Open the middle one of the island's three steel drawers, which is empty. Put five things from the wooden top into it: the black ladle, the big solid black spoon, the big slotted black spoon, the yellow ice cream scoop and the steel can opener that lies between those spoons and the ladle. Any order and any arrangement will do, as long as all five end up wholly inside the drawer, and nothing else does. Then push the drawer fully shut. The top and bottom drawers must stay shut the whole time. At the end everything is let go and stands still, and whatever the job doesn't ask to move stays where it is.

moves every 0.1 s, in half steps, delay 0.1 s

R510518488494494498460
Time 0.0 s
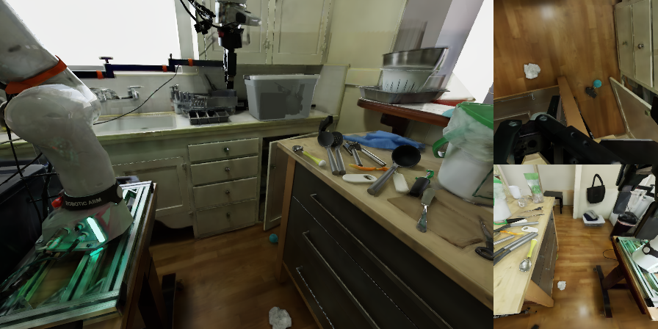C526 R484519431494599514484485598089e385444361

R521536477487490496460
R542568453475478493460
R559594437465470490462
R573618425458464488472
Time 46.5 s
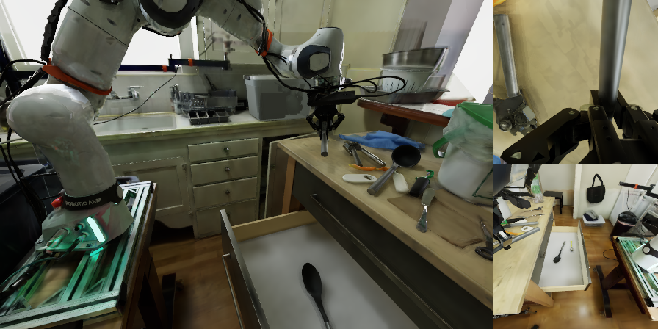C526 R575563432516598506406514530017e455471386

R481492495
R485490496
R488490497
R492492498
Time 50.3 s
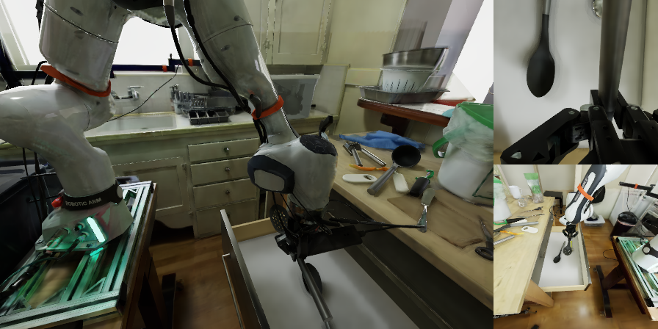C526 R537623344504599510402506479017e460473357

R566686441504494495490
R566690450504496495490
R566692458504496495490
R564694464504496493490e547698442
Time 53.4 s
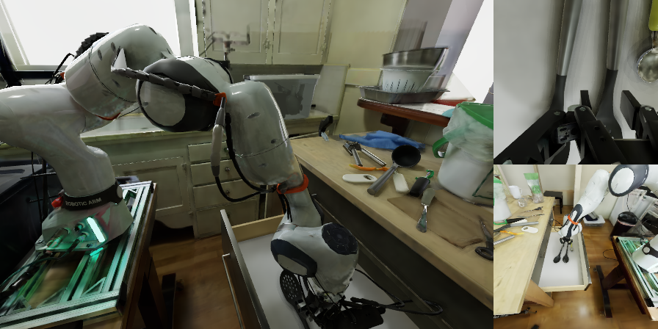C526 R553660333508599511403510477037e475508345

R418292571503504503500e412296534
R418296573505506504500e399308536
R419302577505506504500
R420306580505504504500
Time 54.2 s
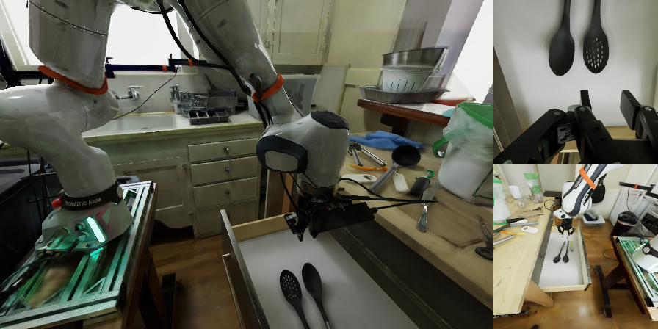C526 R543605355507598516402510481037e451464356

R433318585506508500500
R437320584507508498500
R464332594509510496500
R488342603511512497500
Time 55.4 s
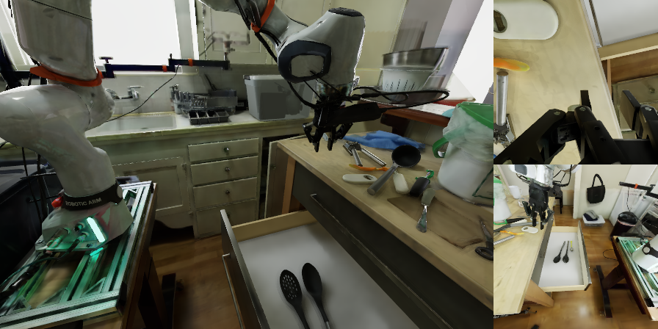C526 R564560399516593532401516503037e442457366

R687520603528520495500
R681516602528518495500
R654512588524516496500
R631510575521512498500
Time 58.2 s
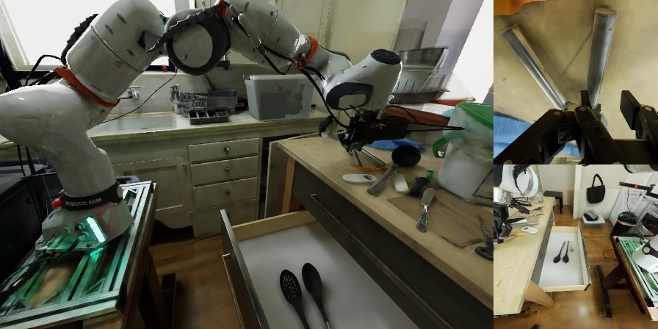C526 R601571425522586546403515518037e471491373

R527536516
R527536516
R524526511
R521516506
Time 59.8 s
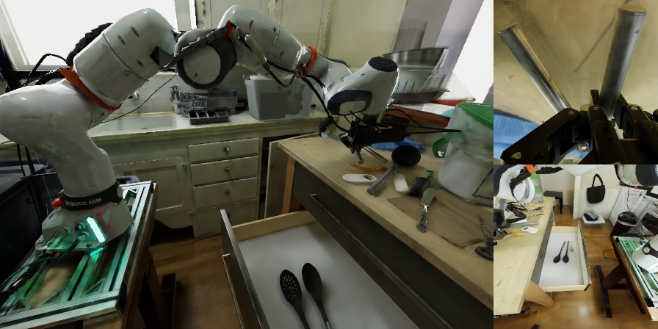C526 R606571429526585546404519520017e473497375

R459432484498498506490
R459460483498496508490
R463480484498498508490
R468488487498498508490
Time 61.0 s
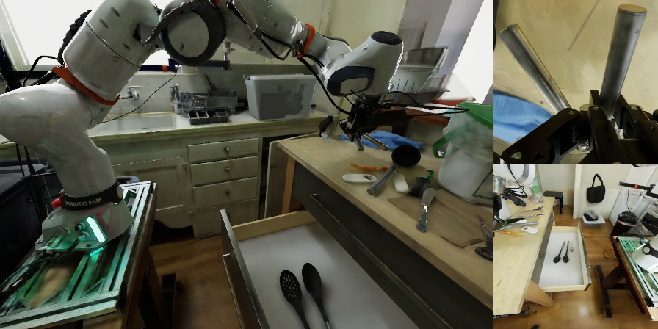C526 R601560426524586546403517519017e469487374

R505502504
R507500504
R507500504
R508500502
R508500502
R508500502
R508500502
R485500494500506500490
R461498485499514504490
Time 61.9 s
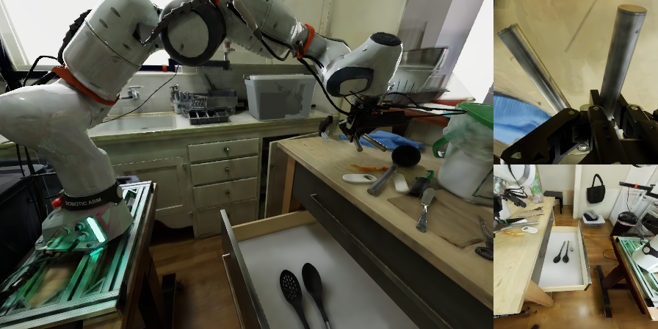C526 R601561427523586546403516519017e469486374

R413498468495526509490
R367492455492536514490
R325486442489544518490
R296482427488550522490
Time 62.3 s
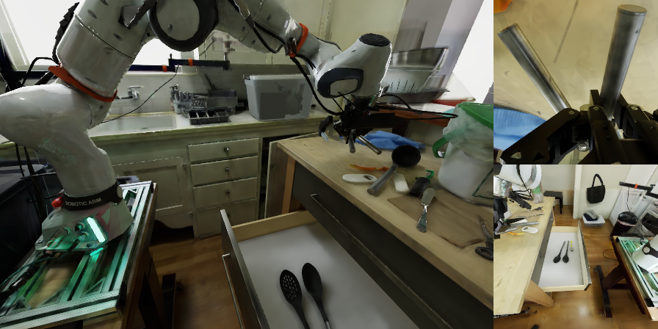C526 R594562424525587542406513530017e463478373

R278482418485552523490
R271484412485554523490
R272484410486556521490
R274486411486556519490
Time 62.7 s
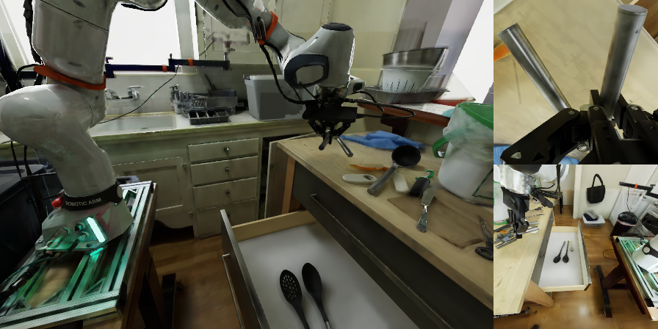C526 R569560417524592530415505552017e445460373

R279502414489554518490
R284518418489554518490
R316564431492546514490
R346602443493538511490
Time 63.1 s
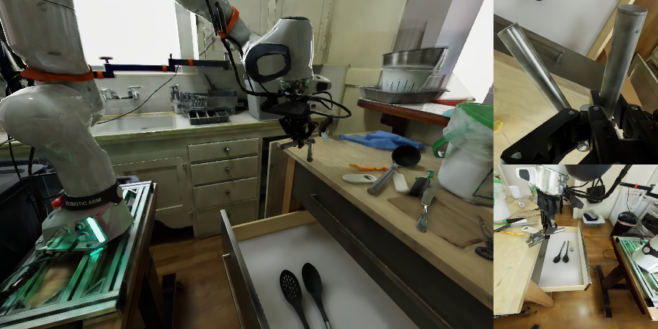C526 R541562407519596518431500572017e426449370

R394642463496526505490
R434666476498516501490
R466678487500510500490
R487686496502506501490
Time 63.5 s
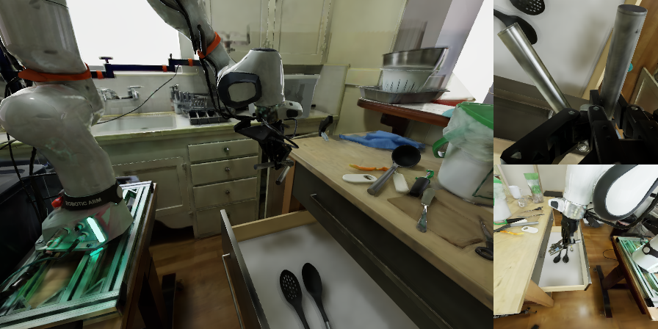C526 R525581401518598513440501580017e424448370

R498690499
R503694497
R514692494
R524692494501502496490
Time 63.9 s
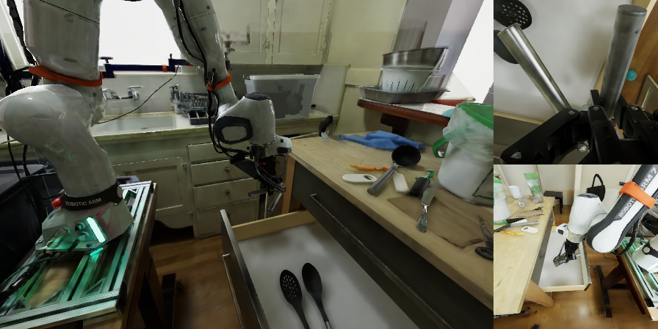C526 R522609403517598513442500581017e443459375

R540692499500502494490
R551692502501502490490
R566690508499500487490
R576688511498500483490
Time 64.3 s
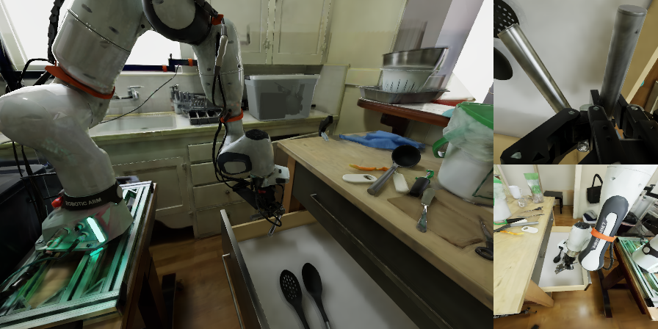C526 R525635405520597514442500581017e463479377

R588684512499500481490
R593682515498500479490
R586662511497498481490
R577644507496498484490
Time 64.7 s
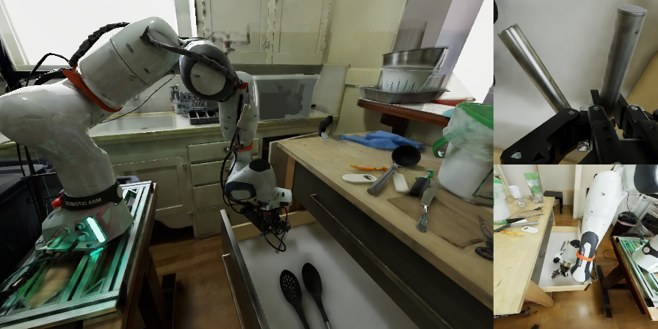C526 R535660409527595514443504582017e475504379

R562616502495496488490
R551594497494496490490
R536560491494496492490
R524536488493494494490
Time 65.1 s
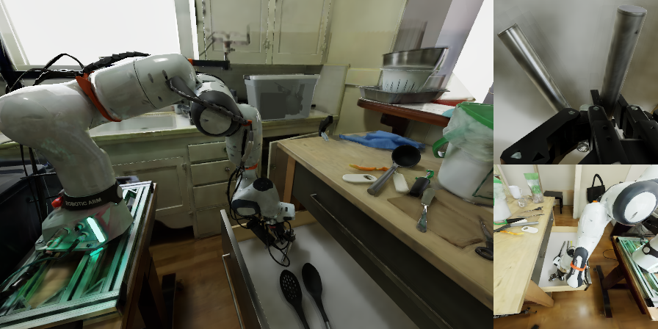C526 R542676411531594515444505583017e477523381

R515518483493494496490
R509508482492494498490
R503504480492494498520
R499504481492494498520
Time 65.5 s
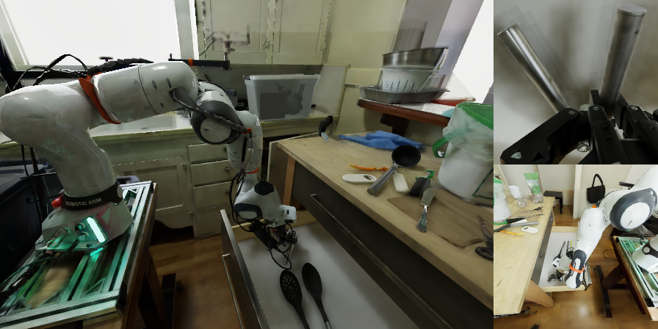C526 R545679412532593515444506583017e477528381

R496506484494494500519
R495504488496496501510
R494504492
R495504496
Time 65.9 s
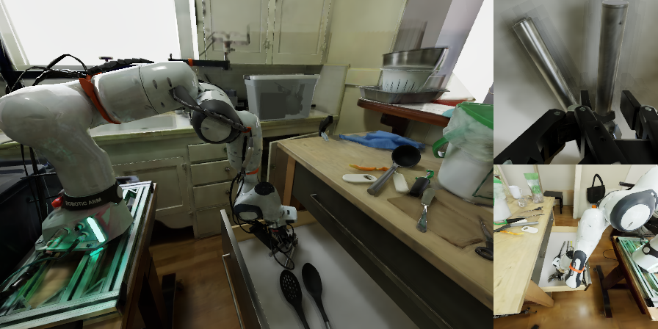C526 R545679410533593514442509581037e477528382

R494502498
R494502498
R494502498
R494502500
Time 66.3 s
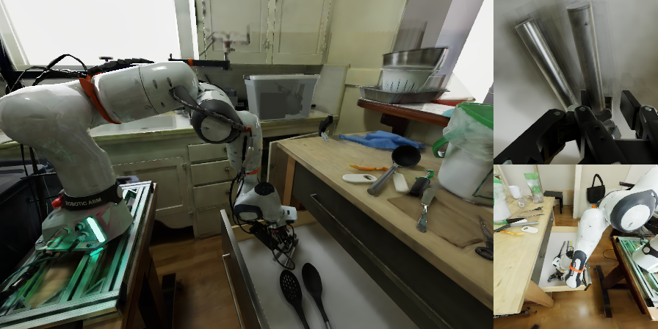C526 R545679410533594513442509581037e477528382

R494502500
R494502500
R496500501
hold
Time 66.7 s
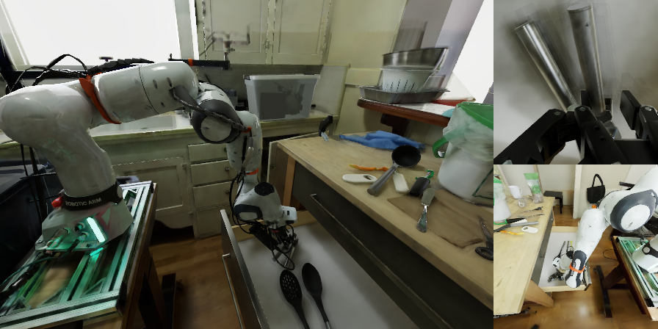C526 R545680409532594513442509581037e477528382

hold
hold
hold
R492474500
R485450496
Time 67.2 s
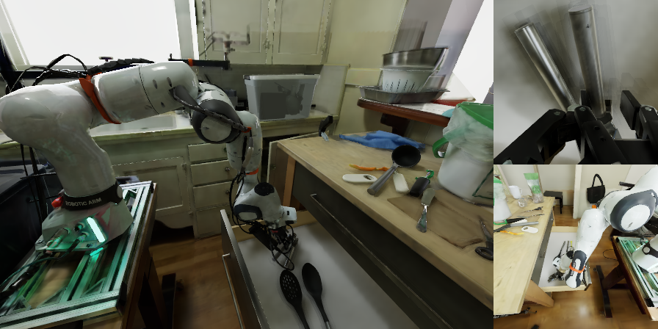C526 R544680409532594513442508581037e477527382

R464406488501502504500
R450368480500502506500
R431334471501500513500
R417312463500500516500
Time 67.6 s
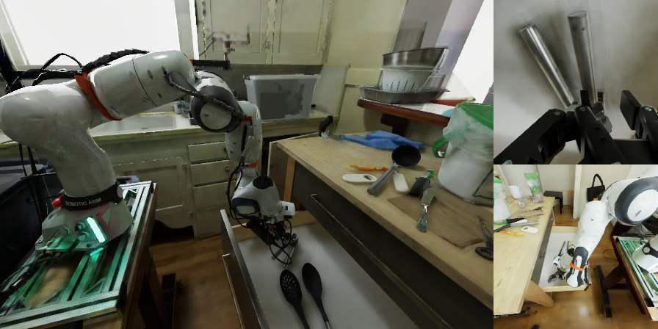C526 R541671409530594513442507581037e476517382

R414300451501500519494
R413294445501500519494
R428292439500498515500
R442292432501498511500
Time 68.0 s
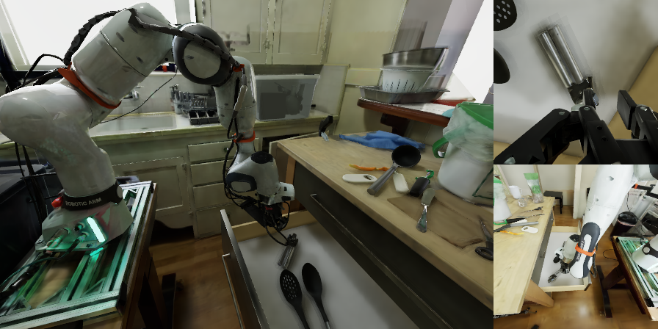C526 R532646404523596513442503582031e470491378

R462296425500498506500e368320443
R481298418
R495302414502498501500
R502306409
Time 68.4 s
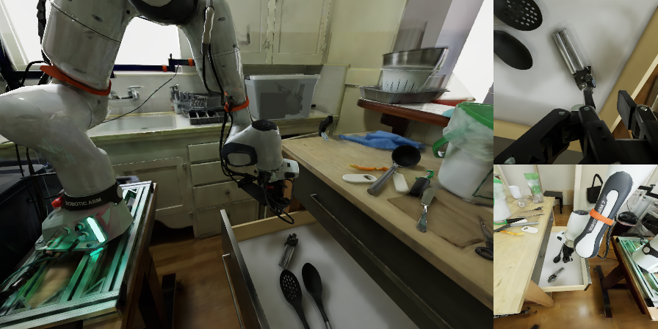C526 R529619396520597515441500581031e454467372

R507308413
R510310418499496498500
R516312419499496496500
R521314417497496495500
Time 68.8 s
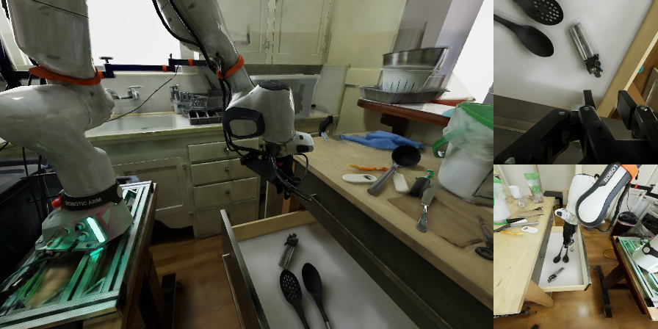C526 R532592384519597517441497581031e436453366

R550328423498494493500
R582340429498494491500
R628380450501492490500
R660418467503492490500
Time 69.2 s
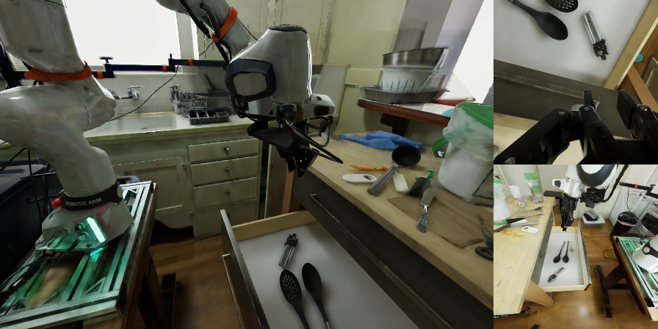C526 R538567376522595520439498580031e423447364

R686466487503492490500
R705504500502492492500
R716528508504492493500
R723536512505492491500
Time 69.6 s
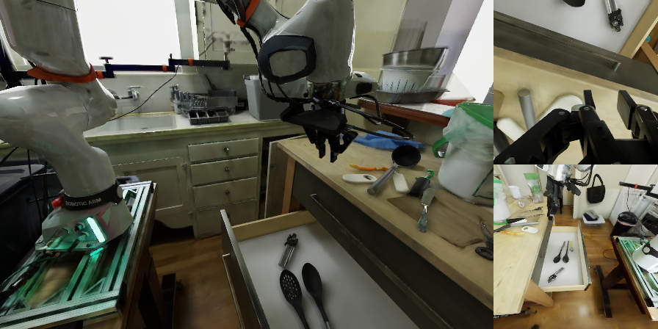C526 R560558376527593524436499577031e433452362

R719534512505492491500
R712530513505492491500
R683522507502494492500
R657518502500494492500
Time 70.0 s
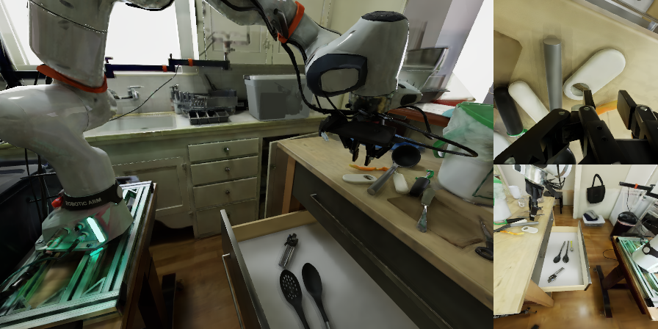C526 R586562381529591529433498574031e453465361

R610514493498498493500
R574508487
R547504482
R531500479494500498500
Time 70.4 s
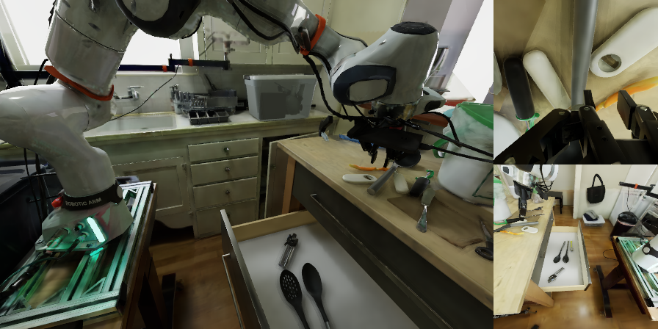C526 R600564383531590532431498573031e464477360

R522500479494502498500
R518500478494502500500
R514504481
R511504484
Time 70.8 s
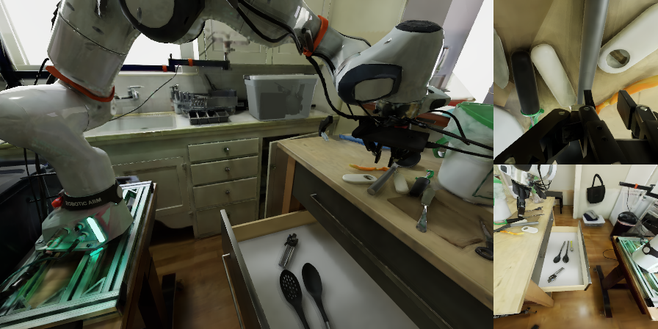C526 R602563382531590531431500572031e465478360

R507504489
R501502496
hold
R497498503
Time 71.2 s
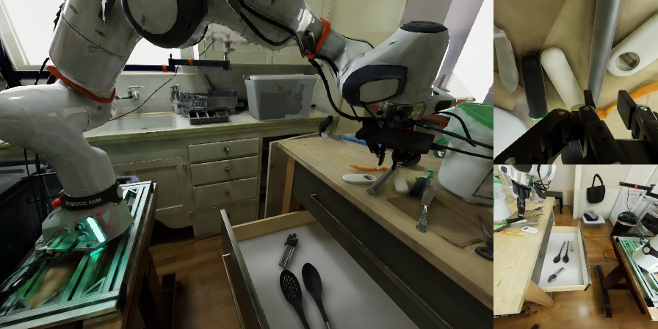C526 R603564380531590529432500573031e466480360

R497498503
R497498503
R497498503
R498498501
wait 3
R503508503501502498500
R511520505501506498500
R516530509
R520540510
